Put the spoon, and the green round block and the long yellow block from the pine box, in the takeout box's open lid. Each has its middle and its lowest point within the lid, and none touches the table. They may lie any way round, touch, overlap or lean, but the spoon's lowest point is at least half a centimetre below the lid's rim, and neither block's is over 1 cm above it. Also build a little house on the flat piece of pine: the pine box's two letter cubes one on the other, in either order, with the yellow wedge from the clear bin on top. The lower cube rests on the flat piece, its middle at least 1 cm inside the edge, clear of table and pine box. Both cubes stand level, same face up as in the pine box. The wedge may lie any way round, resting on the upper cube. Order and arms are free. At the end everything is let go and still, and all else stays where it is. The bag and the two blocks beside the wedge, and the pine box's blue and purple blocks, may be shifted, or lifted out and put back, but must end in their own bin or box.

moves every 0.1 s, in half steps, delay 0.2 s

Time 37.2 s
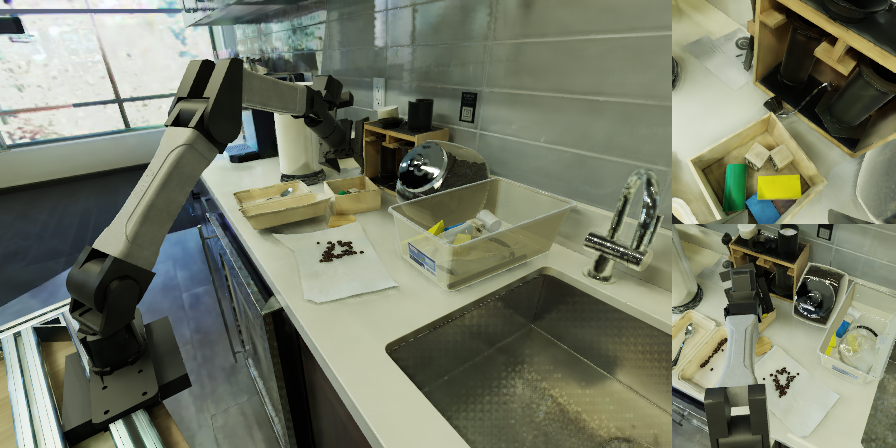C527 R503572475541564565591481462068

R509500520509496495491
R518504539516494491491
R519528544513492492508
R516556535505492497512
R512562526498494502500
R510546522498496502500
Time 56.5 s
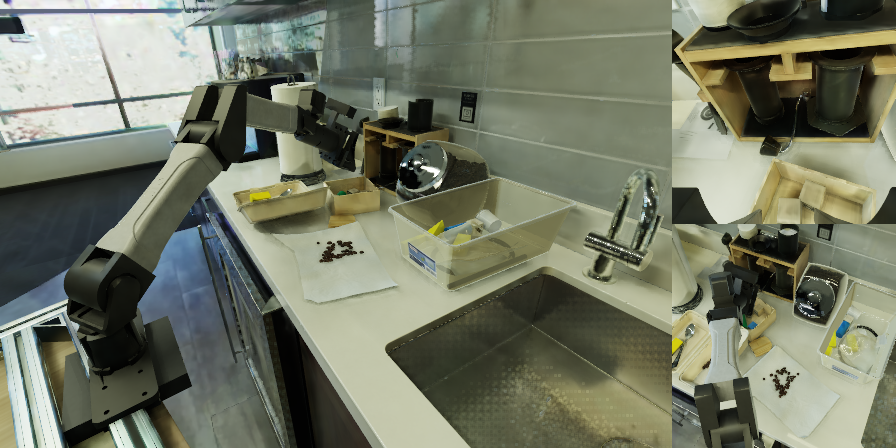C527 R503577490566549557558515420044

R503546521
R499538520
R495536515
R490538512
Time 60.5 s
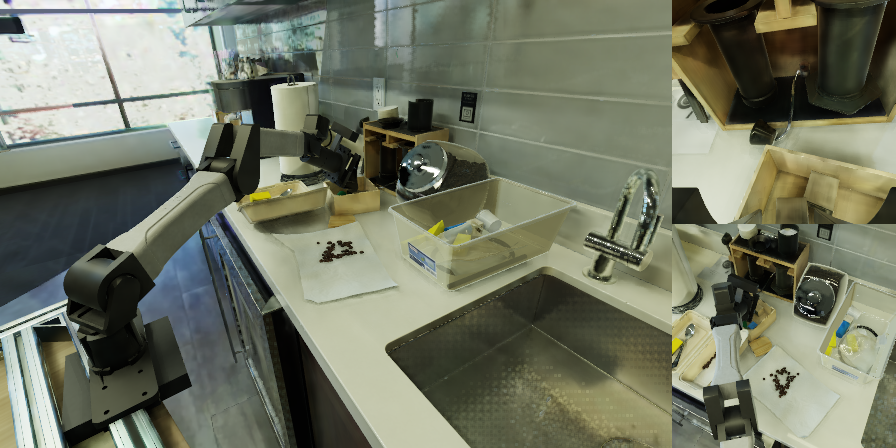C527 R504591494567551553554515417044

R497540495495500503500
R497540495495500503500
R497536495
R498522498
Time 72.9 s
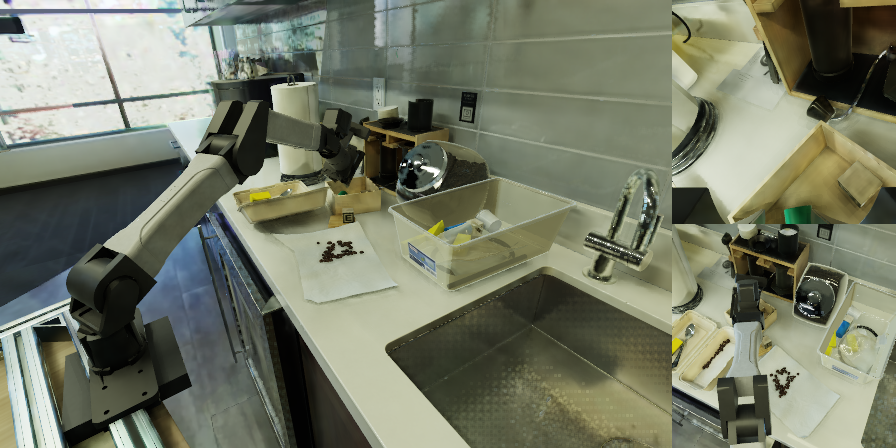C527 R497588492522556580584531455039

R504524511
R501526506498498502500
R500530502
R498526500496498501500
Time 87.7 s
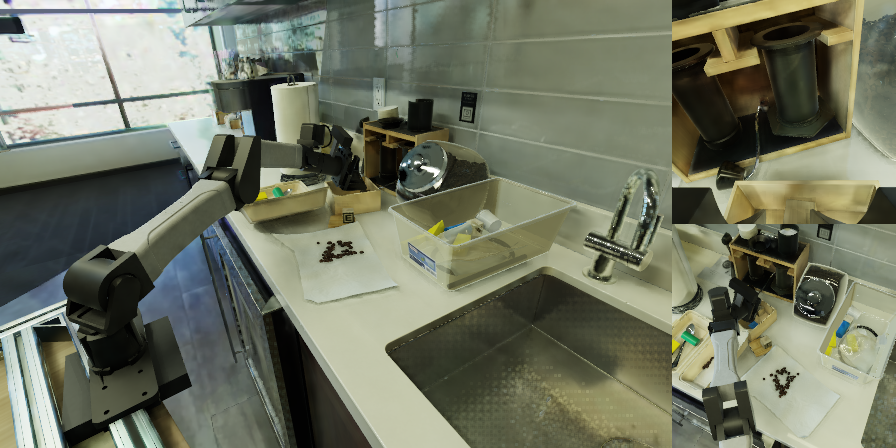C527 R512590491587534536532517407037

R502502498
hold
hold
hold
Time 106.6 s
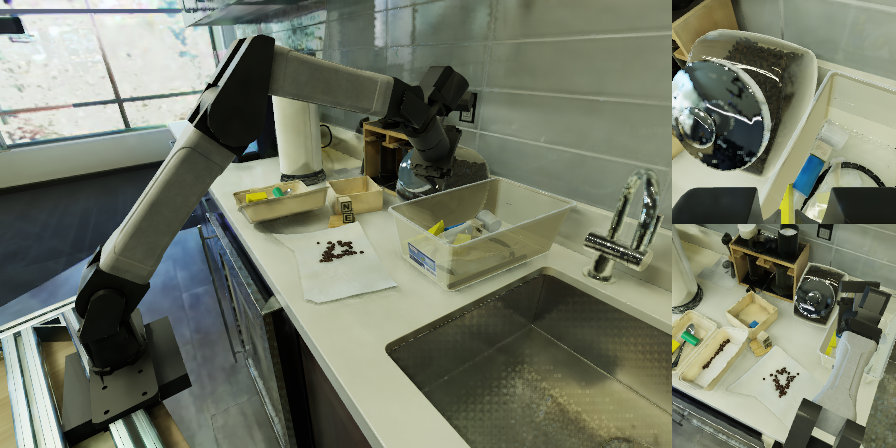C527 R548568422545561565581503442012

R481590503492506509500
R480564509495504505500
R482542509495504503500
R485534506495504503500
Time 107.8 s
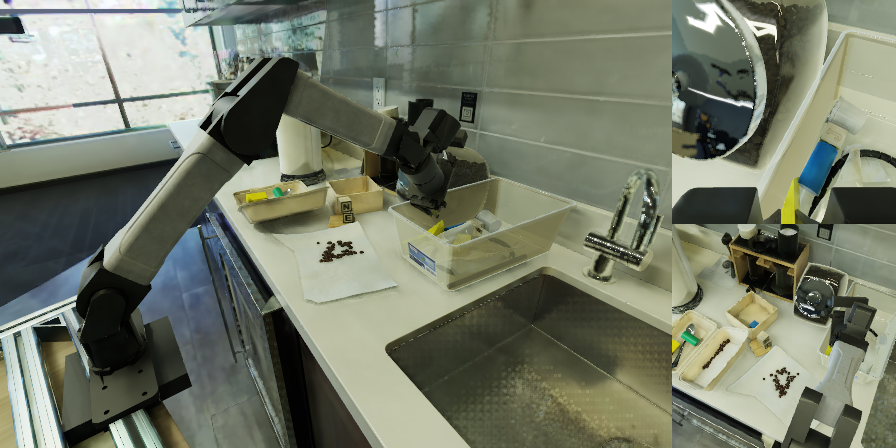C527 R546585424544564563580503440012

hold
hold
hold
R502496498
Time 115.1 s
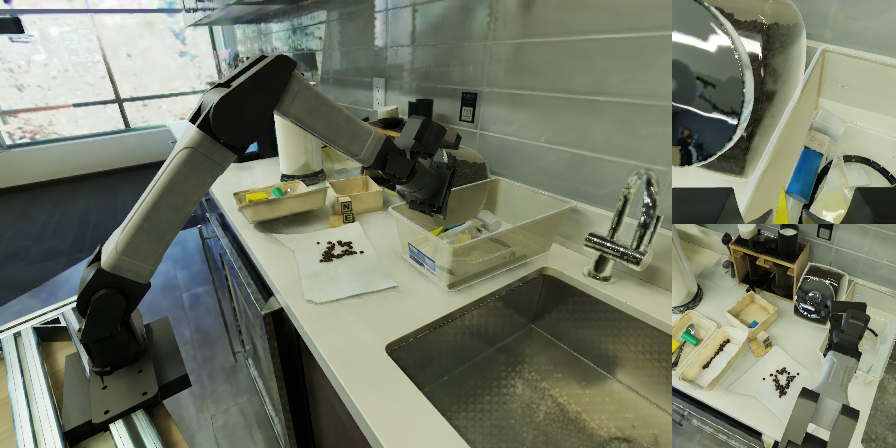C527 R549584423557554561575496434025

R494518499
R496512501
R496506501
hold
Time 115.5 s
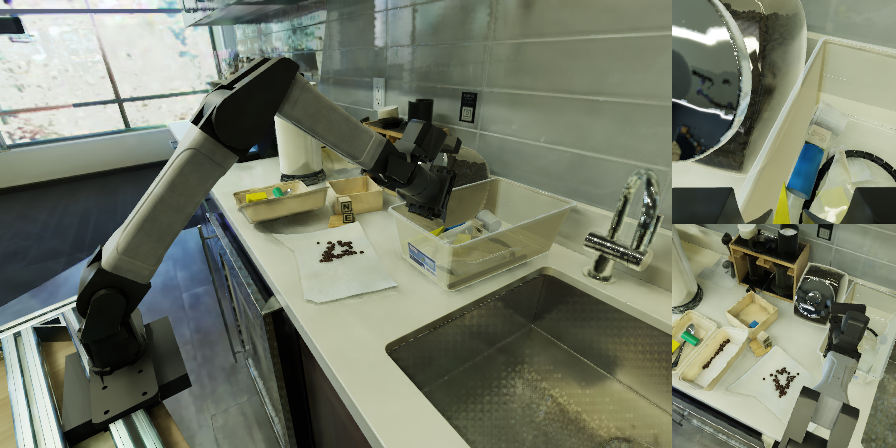C527 R549586423557556561574497433025

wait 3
R498500500502502500500
R498502500
R496502499506506499500
R498498502511508498500
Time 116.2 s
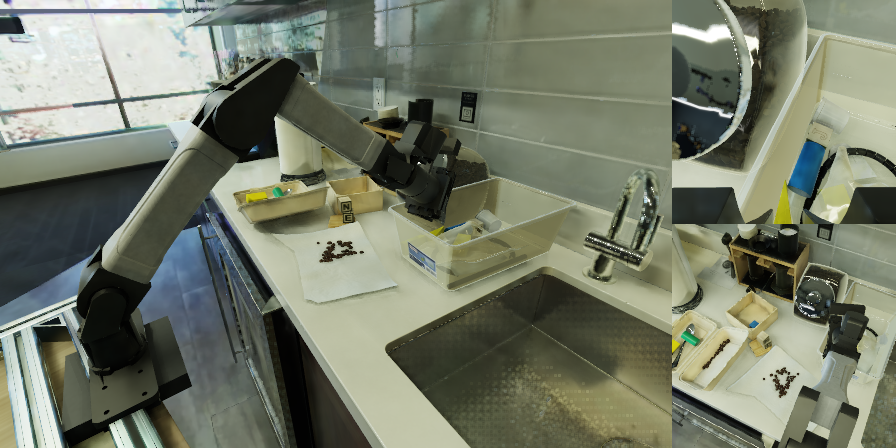C527 R548587423556557560574497433025

R496498499512510498500
R496492499514510498500
R496486501514508498500
R496482501514508498500
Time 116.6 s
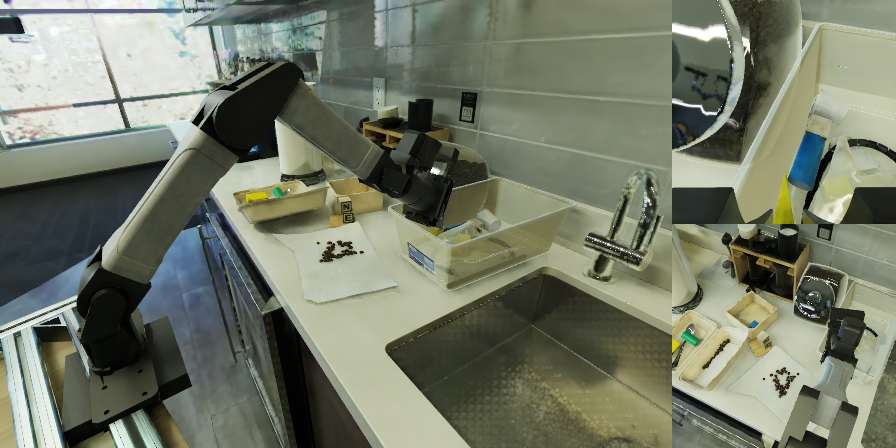C527 R547591422559554560571500430025

R498486502510506500500
R500492502506504499500
R502494502504502499500
R502500502
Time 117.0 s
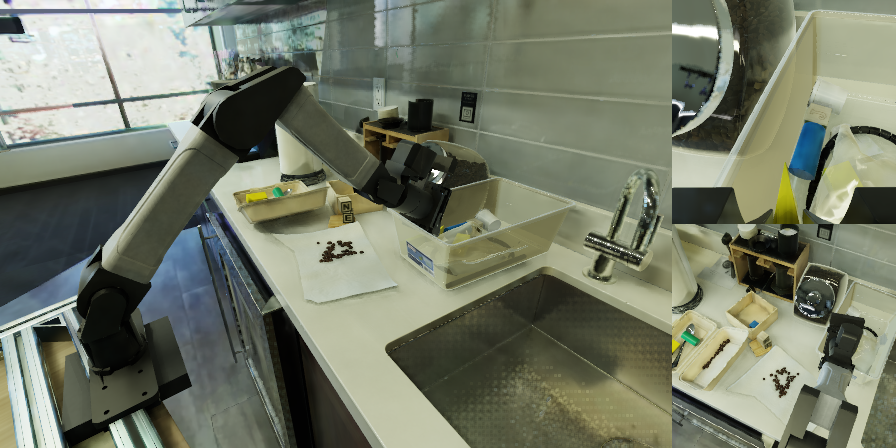C527 R546594422560553560568504427025

R502502502
R502506500500500500500
R500506500
R502504500
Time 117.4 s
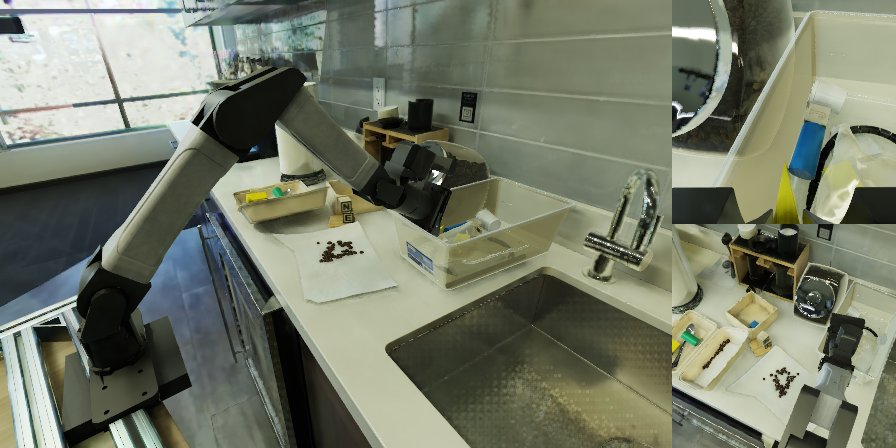C527 R546594422561552560568505427025

hold
hold
hold
R502500502500500500475
R502500502500500500475
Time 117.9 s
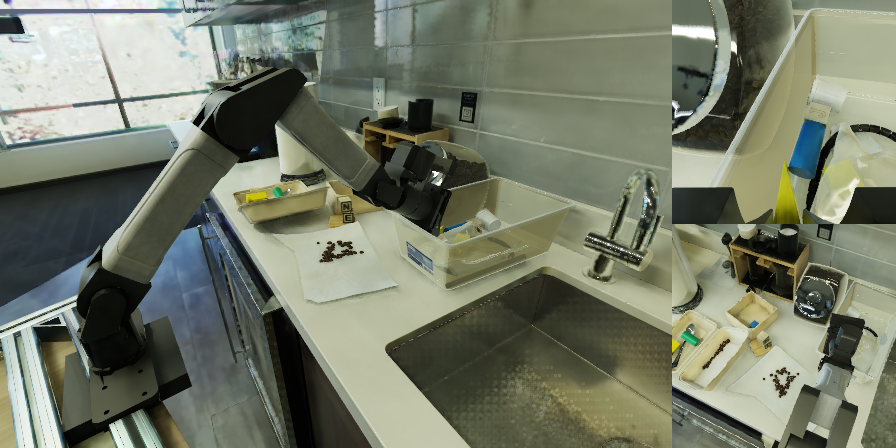C527 R546594422560553560568505427025

R502500500500500498480
R502500500500500498480
R502500500500500500480
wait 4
R506478503503500496490
R509456506505500493490
R515410509509500485490
R518366511514500478490
R520322512517500470490
R522282512522500463490
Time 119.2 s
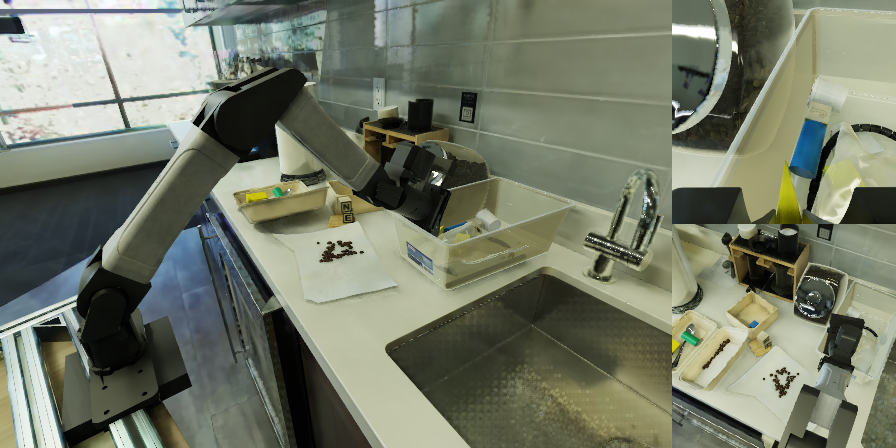C527 R546594422560553560568505427020

R516264511523500461490
R507274505522500463490
R495302507518496468490
R486324512513492472490
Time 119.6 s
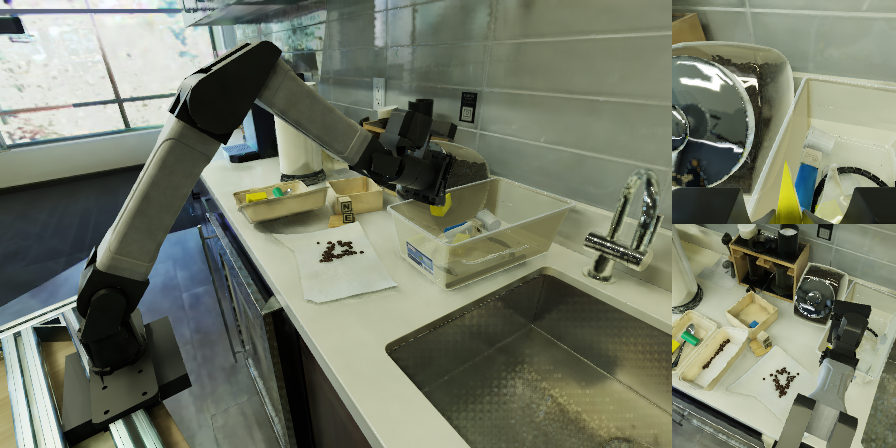C527 R548573423566540563568502427020

R474350524506486477490
R466364535502480478490
R455382549495472479490
R448394558492464478490
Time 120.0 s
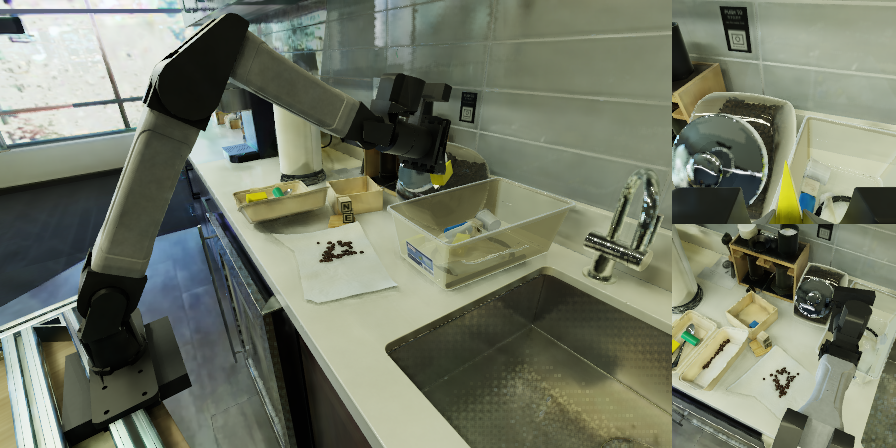C527 R547558425567535565570499429020

R436416568487456482490
R428436575484450485490
R420456580482444487490
R415480583481440491490
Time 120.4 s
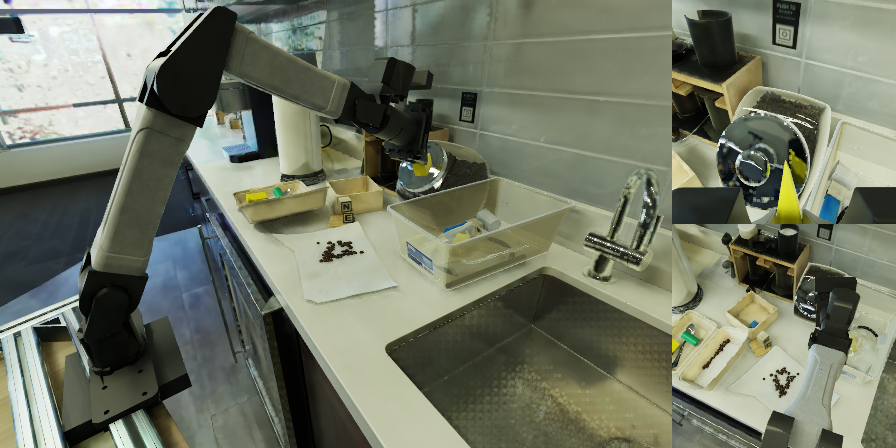C527 R538555434555542572581494441020

R402506585481434495490
R397524580480432499490
R397522570484434499490
R400508564488434498490
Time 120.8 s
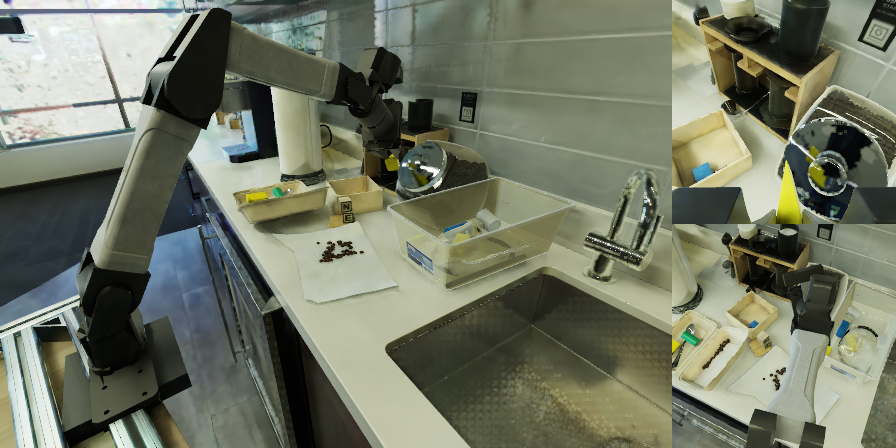C527 R523558445532554578594490468020

R403500557492438497490
R408498553496442497490
R439508538500456500490
R467516525502472500490
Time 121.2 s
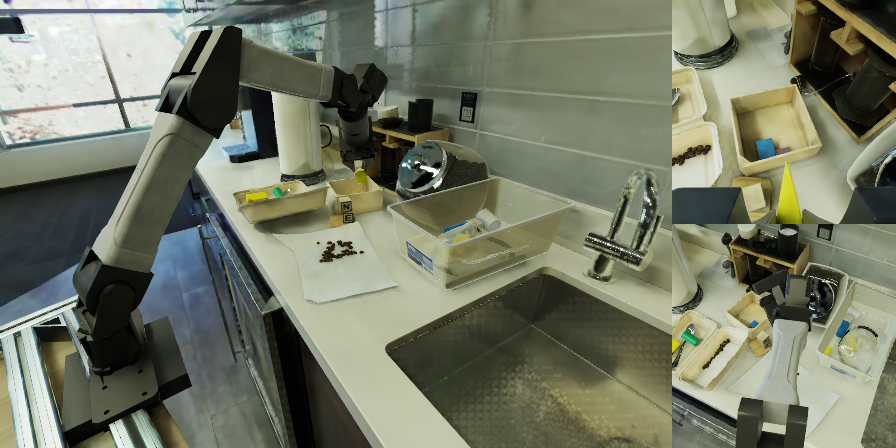C527 R505566454504566575600495499020

R490512510504484501490
R499502504504490499490
R502486502506494499490
R503478505507494497490
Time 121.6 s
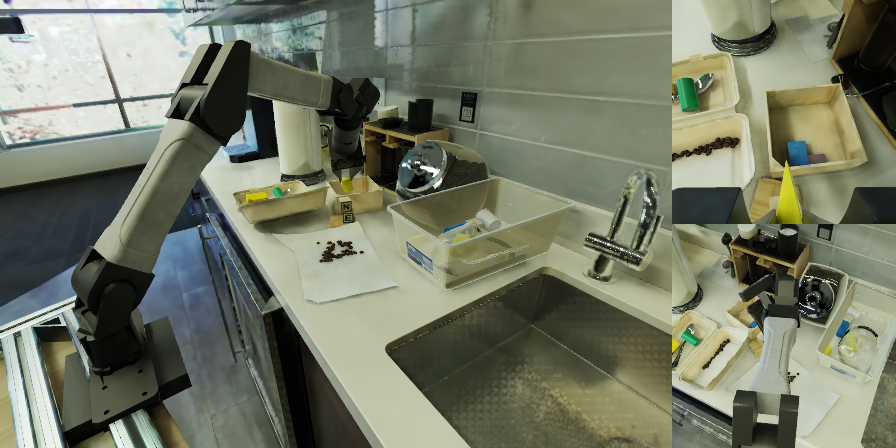C527 R498573457492568573599498513020

R504476503507496497490
R504476503507496497490
R504476503507496497490
R504476503507496497490
R504476503507496497490
R503478505
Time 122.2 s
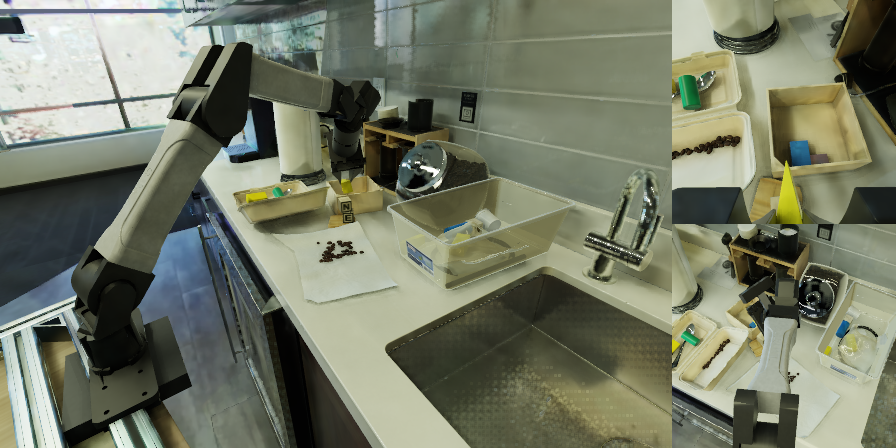C527 R498574457491568573599498514020

R504480503
R504484501
R504488499
R504488499
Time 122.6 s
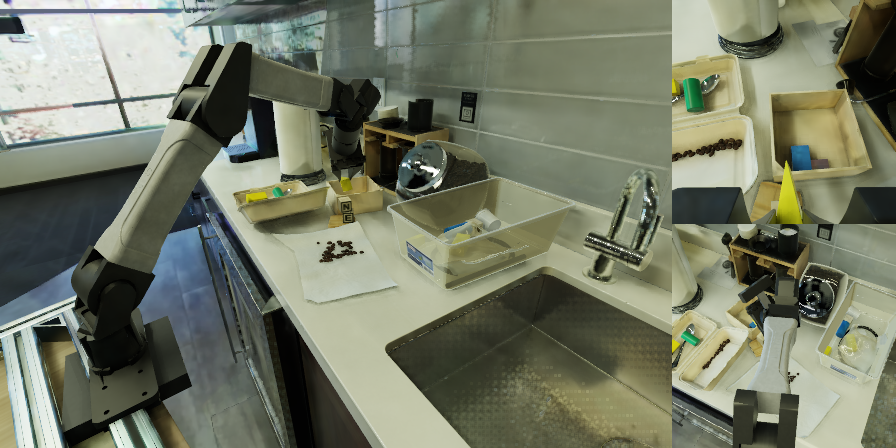C527 R498572458489567574599498516020

R504488499
R504488499
R504488499
R504488499
R502490498
R500490500
R498492500
R500492500
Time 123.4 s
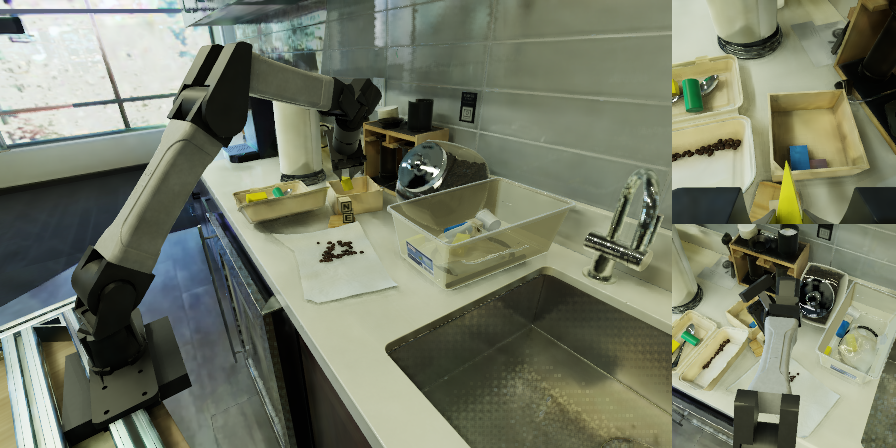C527 R498572458490567574599497516020

R498492500
hold
hold
R498504500
R498506500
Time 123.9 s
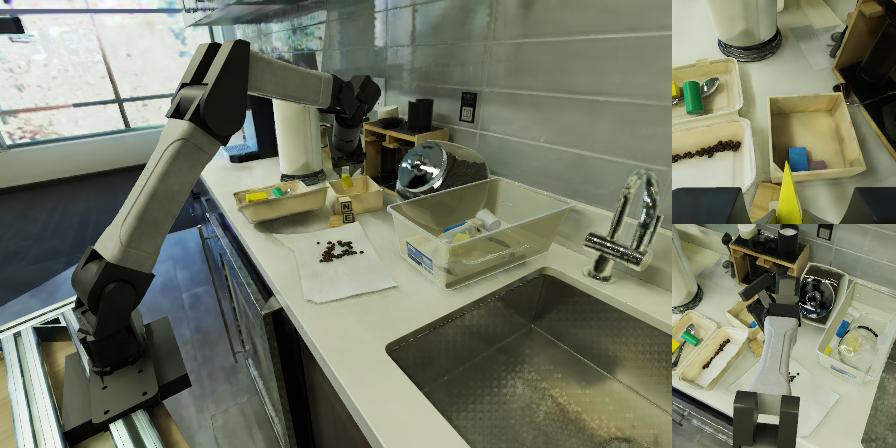C527 R498570458490566575599497516020

R498506500
R501512496502502502490
R503516494506502503490
R500530490509502508490
R493542483510500512490
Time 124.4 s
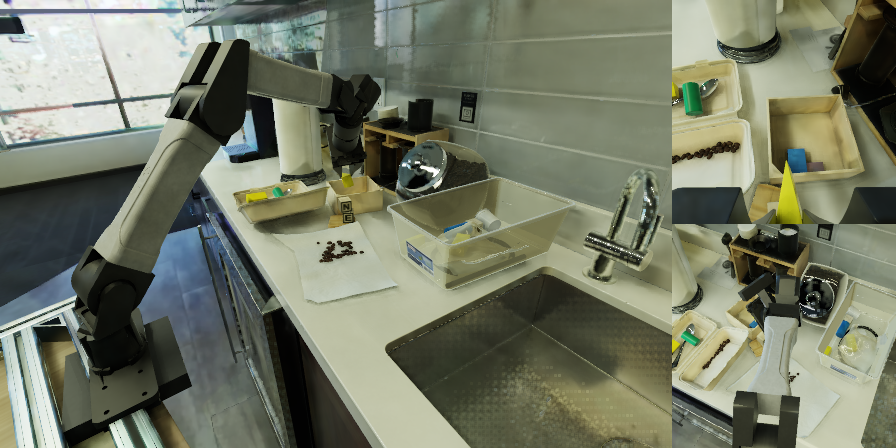C527 R499570459491565576599495516020

R489548482504500515490
R484548485498500514490
R487534494498500510490
R489532496496500510490
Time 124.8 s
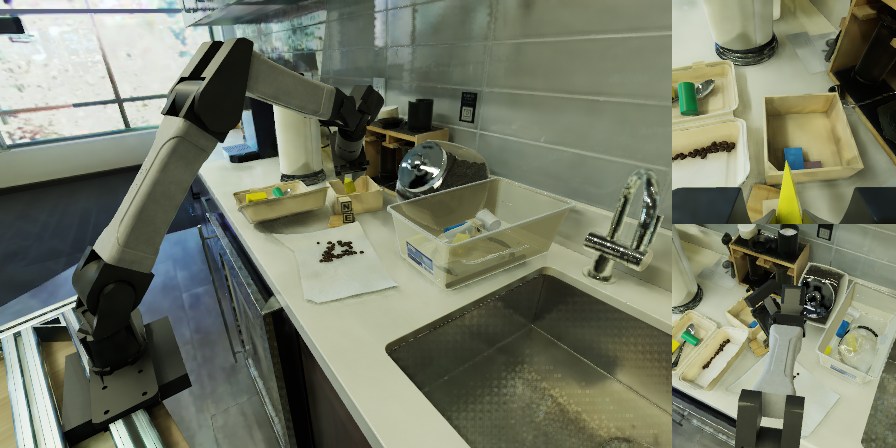C527 R500574457491561579599496515020

R489530494496500510490
R489530494497500508490
R489530494497500508490
R489530494495500507490
R489528494497500508490
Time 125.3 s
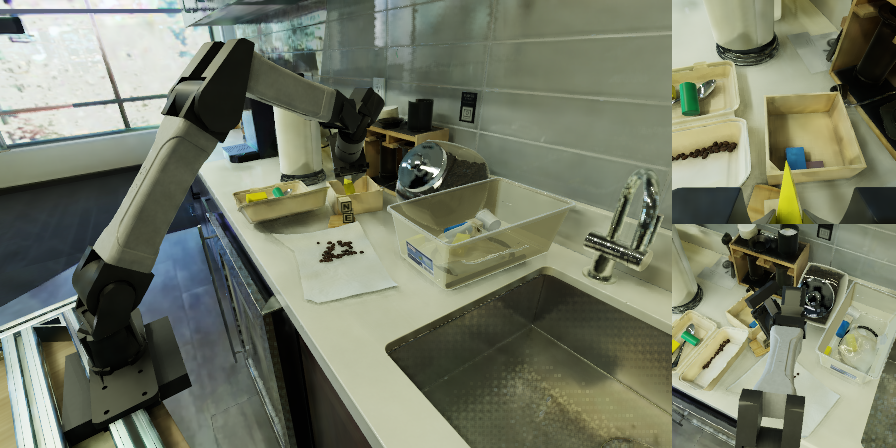C527 R499574457490560579599496515020

R491528494497500508490
R491526494497500508490
R494520497497500506490
R496518497
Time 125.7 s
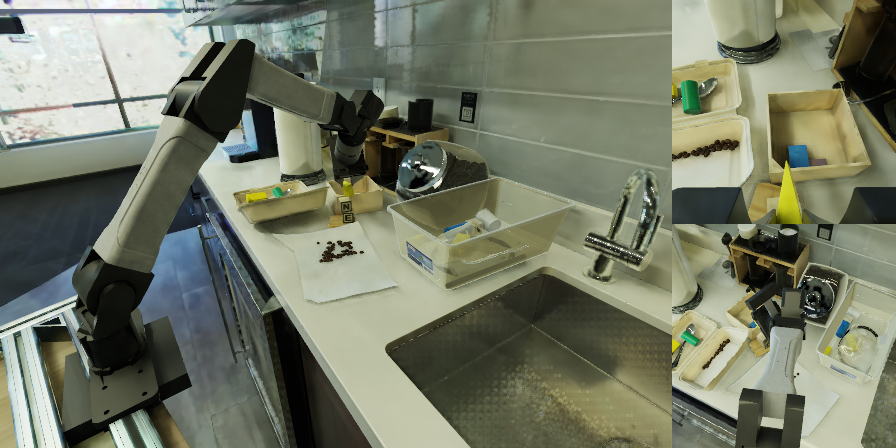C527 R499576457489561579599498515020

R498516498
R498516498
R500514498
R500514498
R500514498
R500514498
R500510500
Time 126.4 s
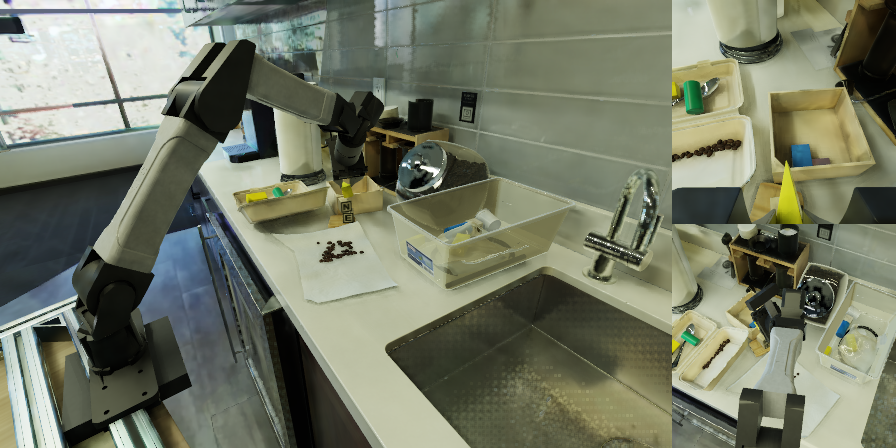C527 R498576457488561579599499515020

R500504500
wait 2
R502502500500500500514
R502502500500500500511
R500502500500500500510
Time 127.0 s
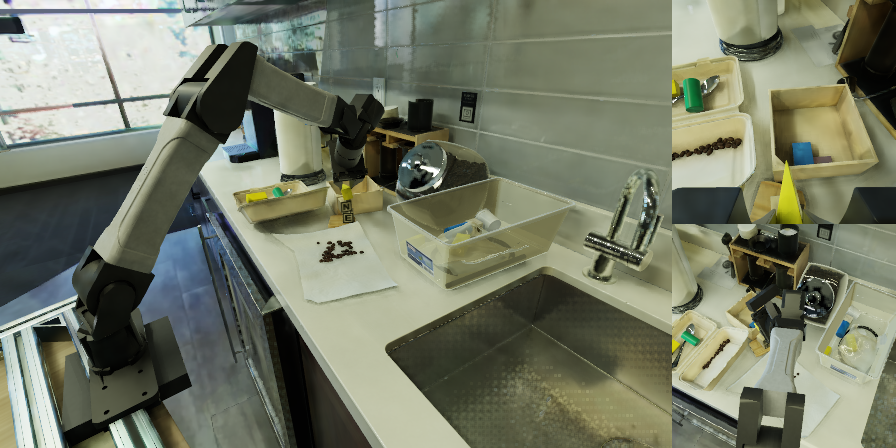C527 R498577457488561578599500515020

R502498500500500500495
R502494500
R502494500
R502494500
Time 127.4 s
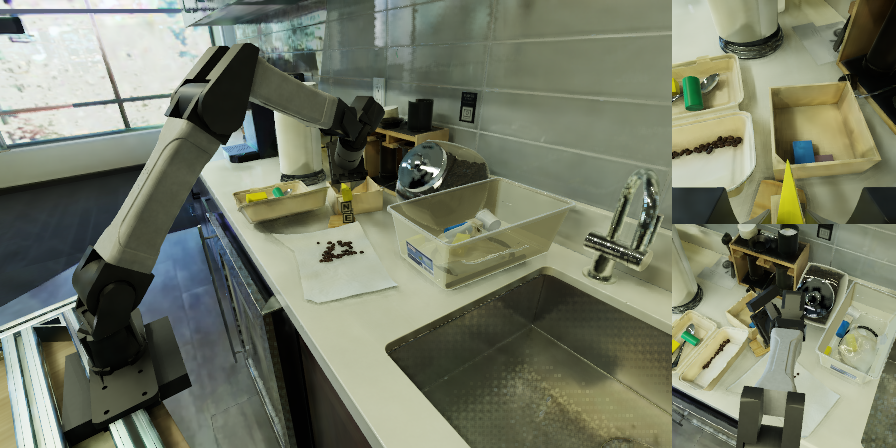C527 R498579456487561578599501516029

R502494500
R502476502503500496500
R503458505505500493500
R506418501512500488500
R509380497517500483500
R511354473517500481540
R513342449517500481540
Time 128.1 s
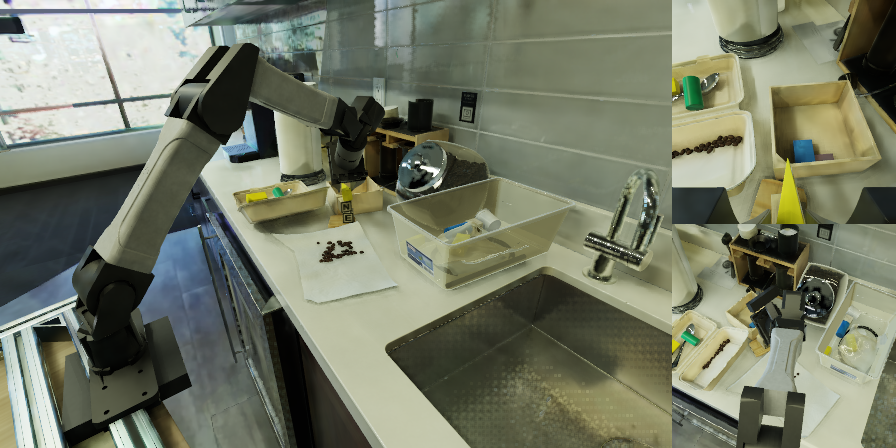C527 R498578456488561578599501515029

R509364437515498484530
R505398432510498488508
R495436446508496491500
R490456464505494493500
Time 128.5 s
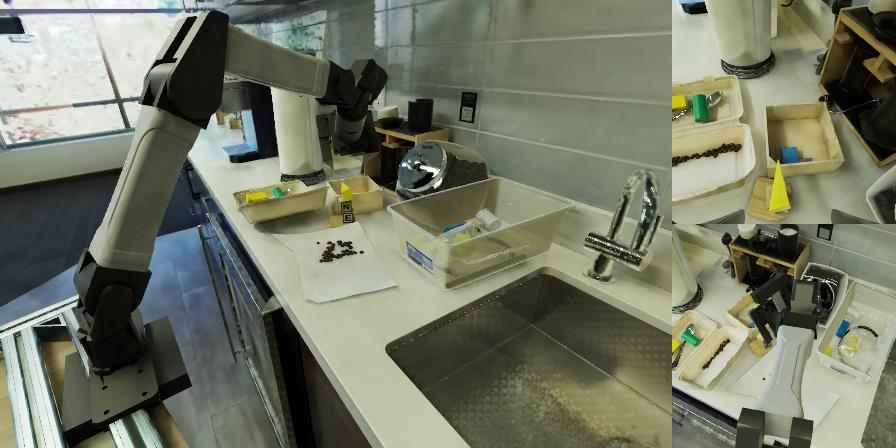C527 R501559449493557582599494513073

R487466482505494495500
R487464492505494493500
R489462494505496493500
R489462494505496493500
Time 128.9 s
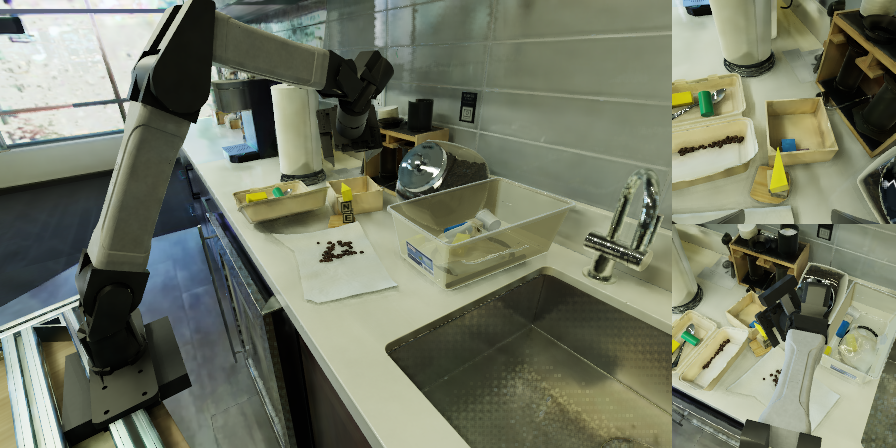C527 R501557443492557582599495513073

R491462494506496491500
R491462494506496491500
R492466497505498493500
R496478499
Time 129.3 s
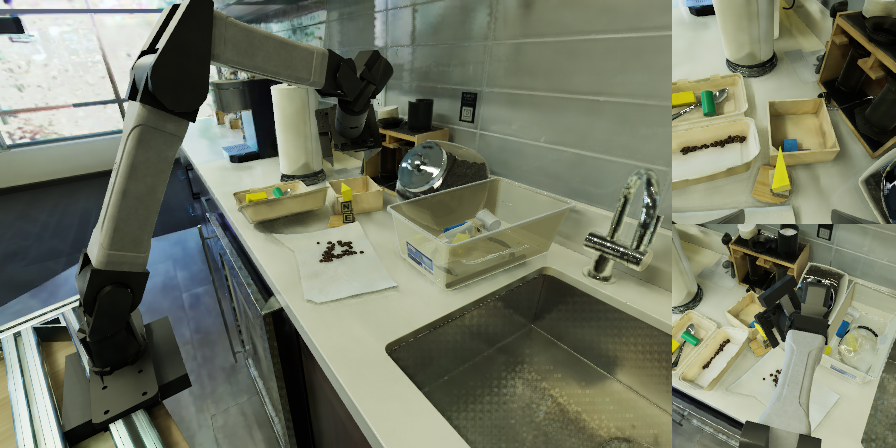C527 R501556443492556582599494514073

R498496500
R498508500
R500508500
R500506502
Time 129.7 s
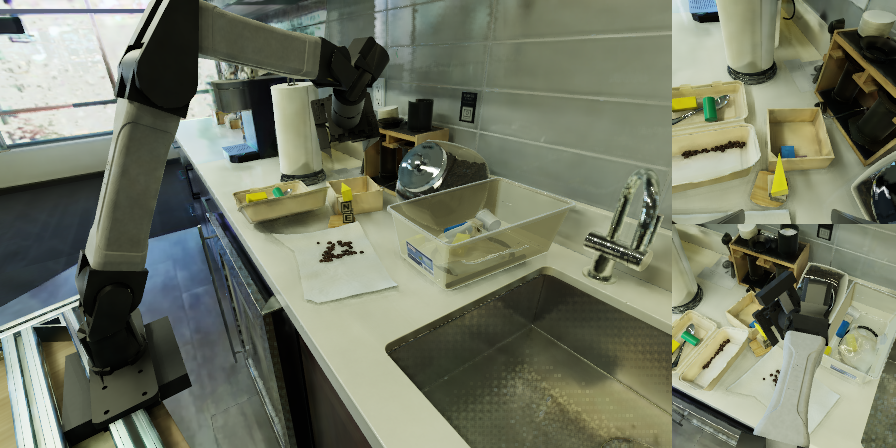C527 R500551442493555583598491515073

hold
hold
hold
hold
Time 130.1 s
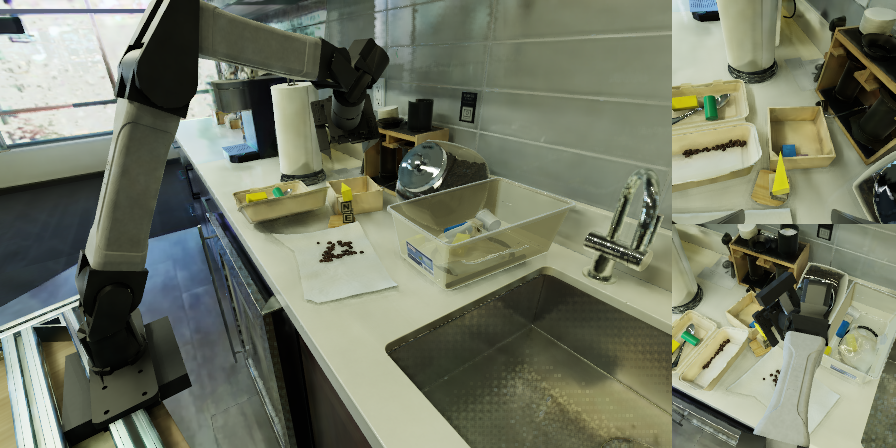C527 R500552442493555583598491515073

hold
hold
hold
hold
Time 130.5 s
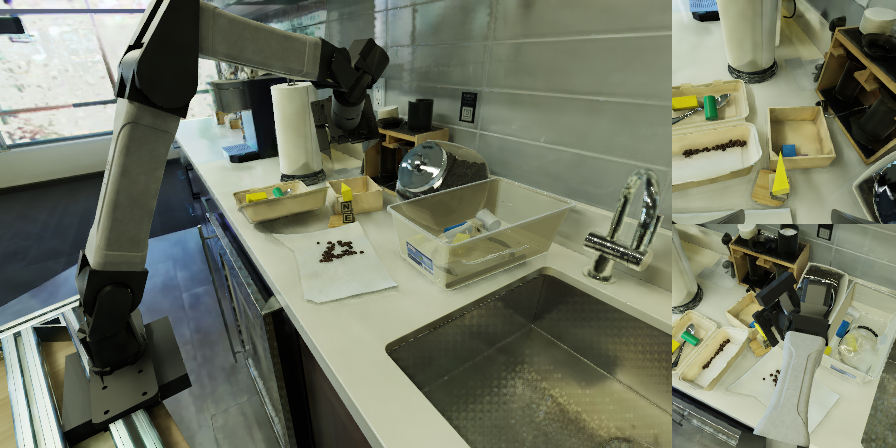C527 R500552442493555583598491515073

hold
hold
hold
hold
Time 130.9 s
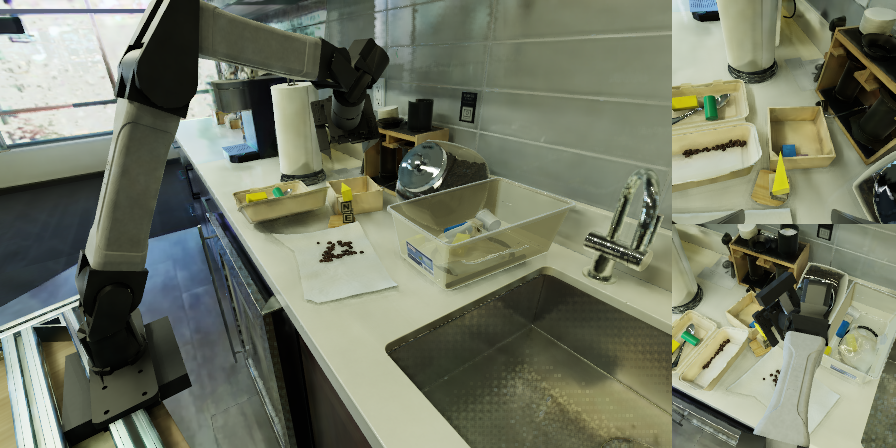C527 R500552442493555583598491515073

hold
hold
hold
hold
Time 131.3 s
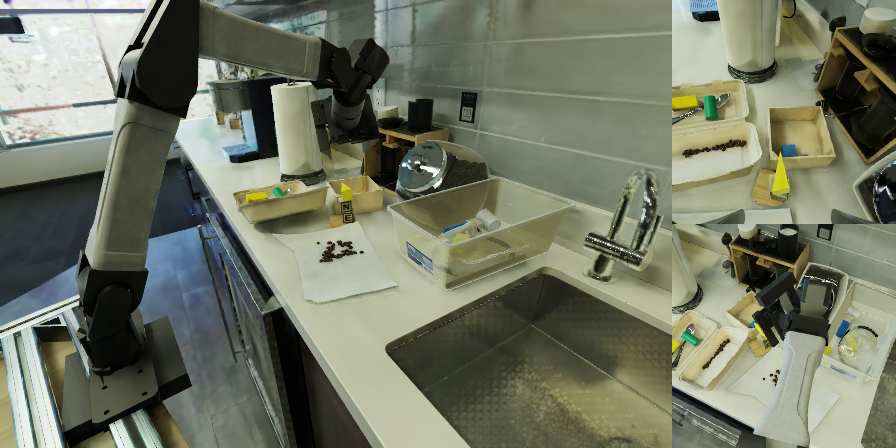C527 R500552442493555583598491515073

done
